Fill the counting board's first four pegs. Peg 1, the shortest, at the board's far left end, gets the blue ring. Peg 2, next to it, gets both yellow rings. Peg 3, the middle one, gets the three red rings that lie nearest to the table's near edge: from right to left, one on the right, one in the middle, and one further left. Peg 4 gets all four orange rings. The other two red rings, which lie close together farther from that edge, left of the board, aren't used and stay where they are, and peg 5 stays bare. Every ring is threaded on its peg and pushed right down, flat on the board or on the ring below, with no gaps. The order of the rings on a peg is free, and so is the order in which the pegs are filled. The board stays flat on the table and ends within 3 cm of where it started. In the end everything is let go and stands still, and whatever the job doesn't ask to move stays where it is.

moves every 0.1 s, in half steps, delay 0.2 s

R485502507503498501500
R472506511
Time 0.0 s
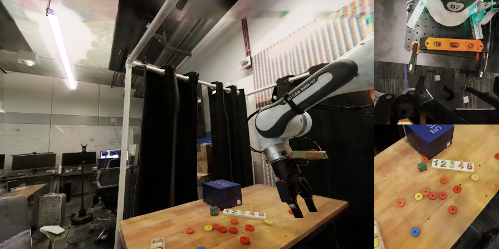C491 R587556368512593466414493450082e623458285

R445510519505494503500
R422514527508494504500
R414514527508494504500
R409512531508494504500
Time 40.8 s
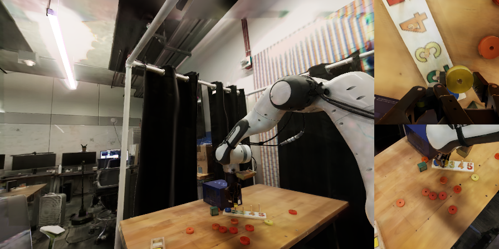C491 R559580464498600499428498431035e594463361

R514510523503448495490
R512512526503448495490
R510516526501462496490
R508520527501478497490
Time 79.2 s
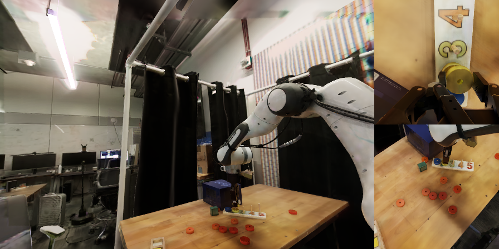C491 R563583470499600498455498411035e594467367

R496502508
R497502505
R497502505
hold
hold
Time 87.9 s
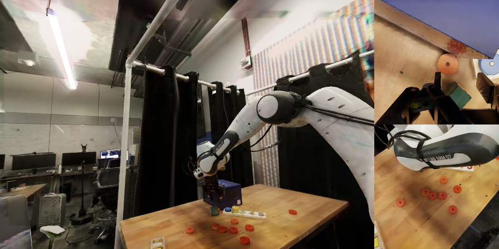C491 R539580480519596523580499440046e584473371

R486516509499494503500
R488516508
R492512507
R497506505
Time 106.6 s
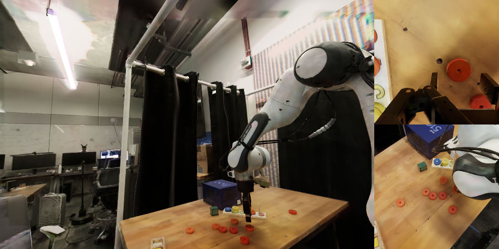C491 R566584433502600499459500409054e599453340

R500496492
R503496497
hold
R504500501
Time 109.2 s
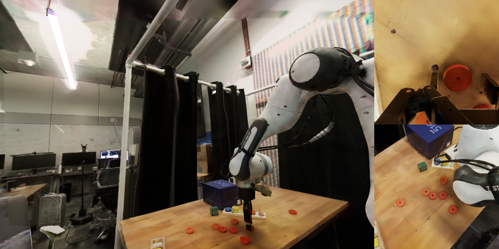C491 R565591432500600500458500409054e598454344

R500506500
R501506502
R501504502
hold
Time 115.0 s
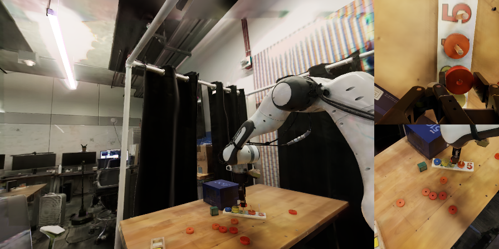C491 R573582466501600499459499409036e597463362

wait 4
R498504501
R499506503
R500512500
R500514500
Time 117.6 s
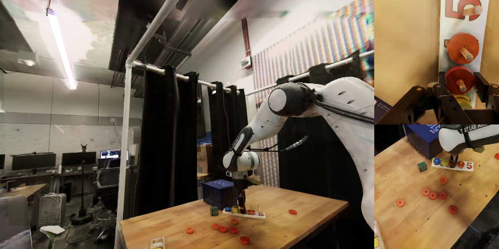C491 R572590467500600499459499409036e596466366

R503502491
R503502491
R502502493
R502502493
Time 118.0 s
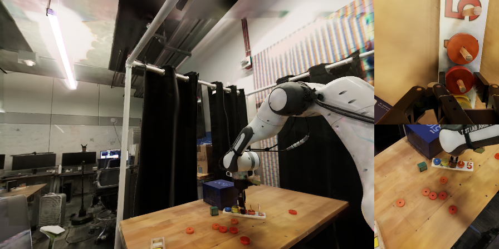C491 R572590467500600500459500409036e596466366

R501502496
hold
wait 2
R499502498500500500518
R499502498500500500518
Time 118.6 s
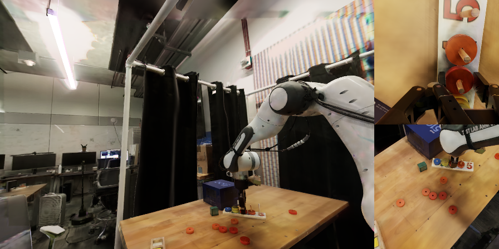C491 R572590466500600500459500409036e596466365

R499502498500500500518
R499498503500500500511
R500496506
R500494508
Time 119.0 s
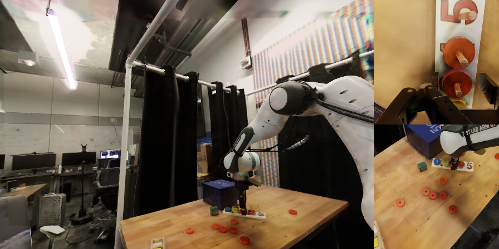C491 R572591465500600499459499409053e596466365

R500494508
R499494509
R499494509
R499494509
R499494509
R499494509
R498480507
R497466505
R491434480
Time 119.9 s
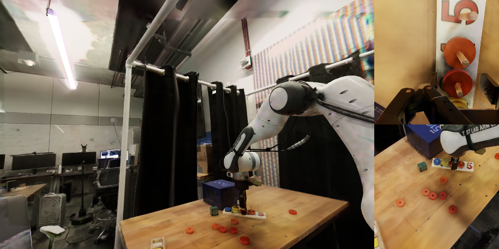C491 R572590466500600499459500409054e596465365

R486408454
R477418426
R471440402
R468470384
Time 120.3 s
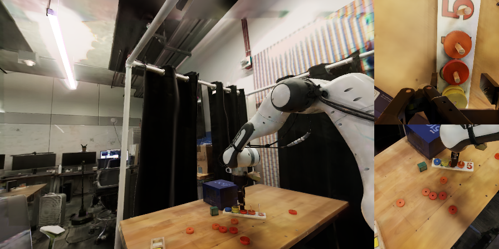C491 R571583466500600500460500409054e596463362

R476490398
R479502400
R479506402
R476510398
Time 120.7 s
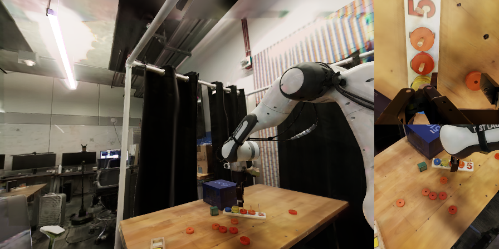C491 R566577454499600499461499408054e597458352

R479506414
R478506410504504499500
R477504409504504499500
R474506399504504499500
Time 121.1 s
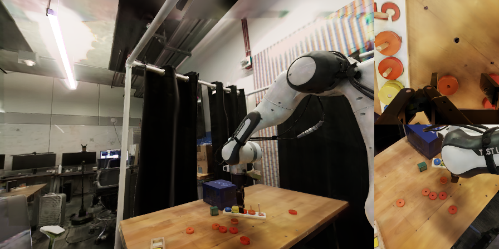C491 R562579442500600498461498408054e598455345

R479504414504504501500
R479504412506504500500
R480502416504504501500
R478504417504504501500
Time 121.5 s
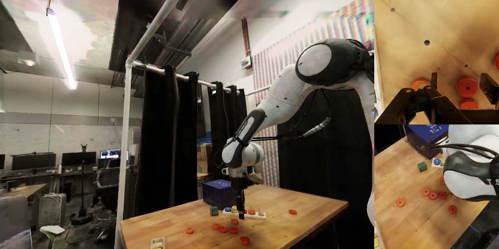C491 R558580430500600498461498408054e599453339

R482502430504504501500
R485502440504506501500
R488502447504506501500
R489502453504506501500
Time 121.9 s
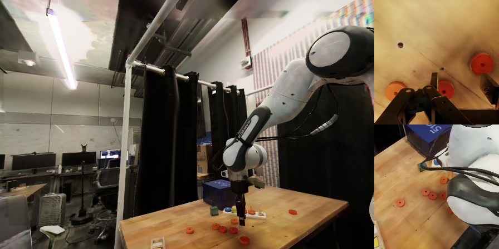C491 R555581421501600498461498408054e599451333

R489502459
R490502463
R492500469
R493502473
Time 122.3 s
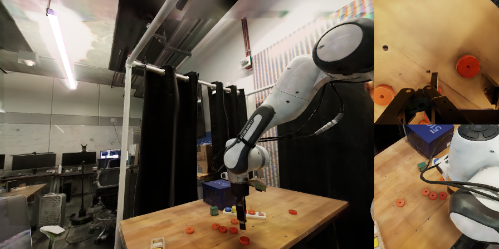C491 R553582415501600498460499408054e600451330

R492504475
R492508475
R493506477
R494502481
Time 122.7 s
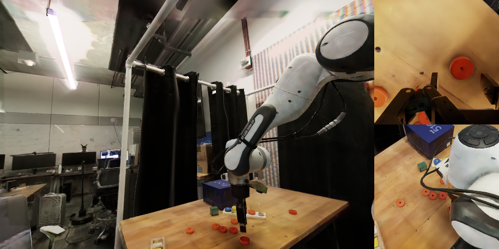C491 R553583413501600499460499408054e600451328

R496500487
R496496489
R496496489
R496496489
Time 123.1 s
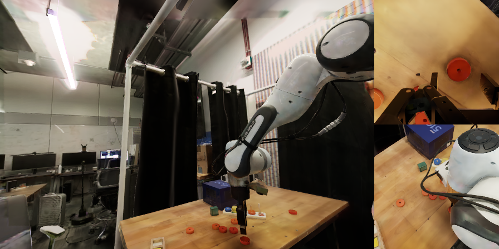C491 R552584412501600499460499408054e600451328

R496496489
R500498492
R501498496
hold
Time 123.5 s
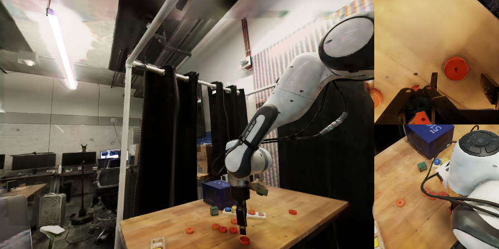C491 R552583411501600500459500409054e600450327

hold
R501502504
hold
hold
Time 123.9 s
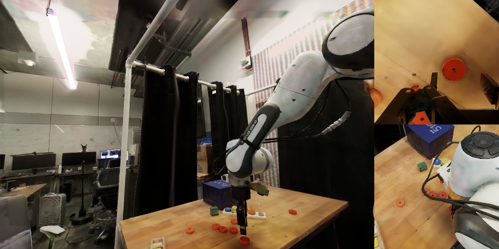C491 R552583410500600500458500409054e601450326

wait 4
R499512503
R499522503
R499534503
R501540502
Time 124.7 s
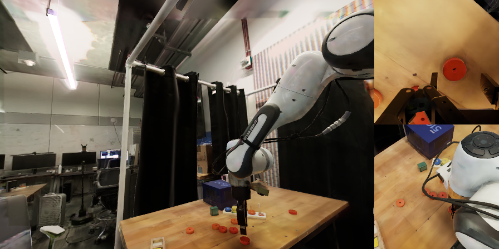C491 R552583410500600500458500409054e601450326

R501538502
R501532502
R501526502
R501524502
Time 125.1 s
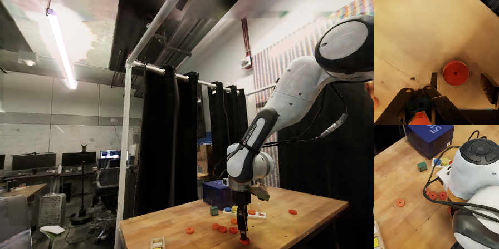C491 R552588410500600500458500409054e600451329

R503522501
R503518501
R503516501
R503516503
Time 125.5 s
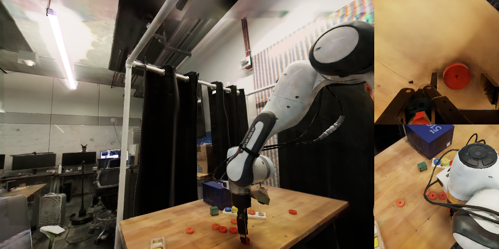C491 R551591410500600500458500409054e598451332

R503512503
R505510503
R504506501
R504504501
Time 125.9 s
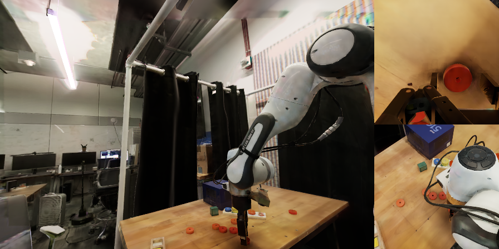C491 R551592410500600500458500409054e598452333

R503504501
R503504501
R503504501
R503504501
R503502501
hold
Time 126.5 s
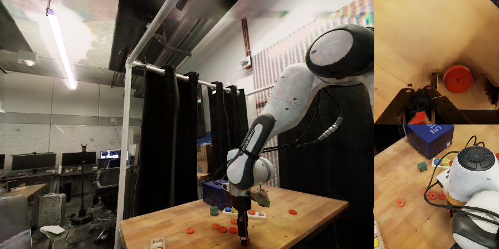C491 R551593410500600500458500409054e598452333

hold
hold
hold
R501500502500500500460
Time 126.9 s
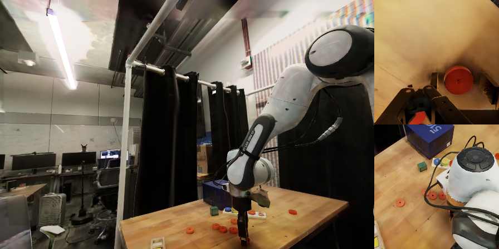C491 R552593410500600500458500409054e598452334

R501500502500500500460
R501500502500500500460
R501500502500500500460
R502500499498500501465
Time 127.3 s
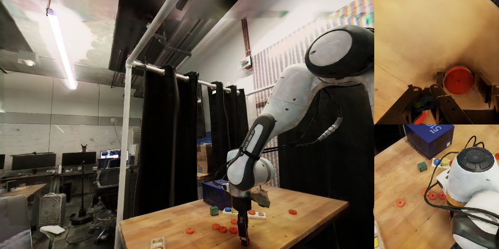C491 R552593410500600500458500409038e598452334

R502500499498500501465
R502500499498500501465
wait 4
R501486502
R502472506
R512458530
R519446553
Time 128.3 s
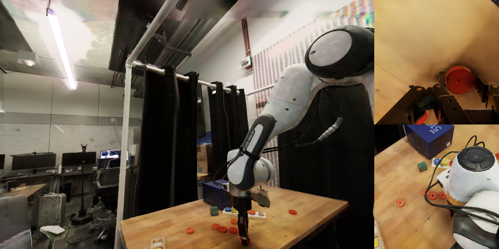C491 R552593411501600500458500409036e598452334

R521446560
R526452569
R528460575
R528468581
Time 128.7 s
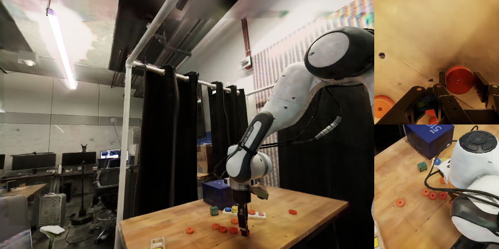C491 R555588418500600500458500409036e599452334

R518480564
R517486568
R519488574
R523484585
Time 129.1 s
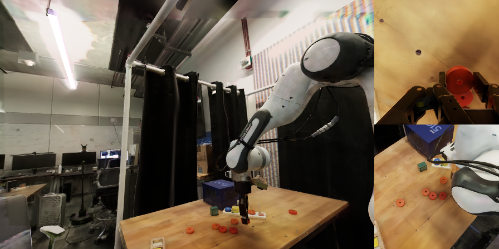C491 R560583428500600501457501410036e599452337

R518488570
R519486574
R518486578
R521482588
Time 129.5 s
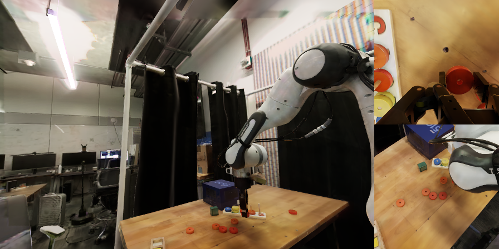C491 R564581438500600501457500410036e599454342

R516486570
R516490570
R513494567
R513494567
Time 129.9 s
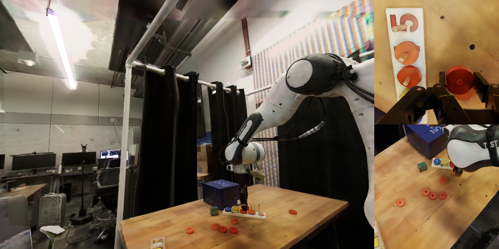C491 R568578449500600501457500410036e598456348

R510494558
R505498551
R501502544
R497504539
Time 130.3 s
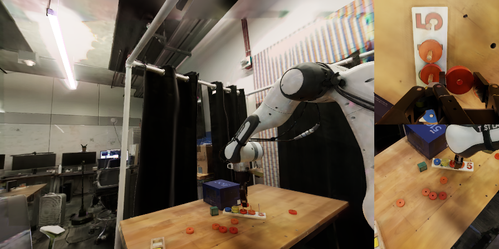C491 R572578457500600500457500410036e598458353

R498504532
R496504528
R496502522
R494504521
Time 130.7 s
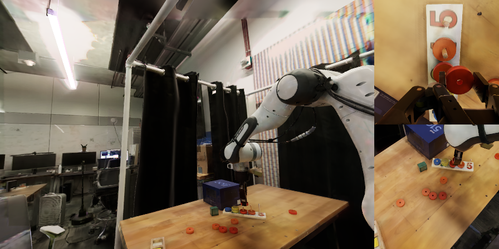C491 R573578462500600500457500410036e598460357

R493508517
R491510518
R492508513
R491504511
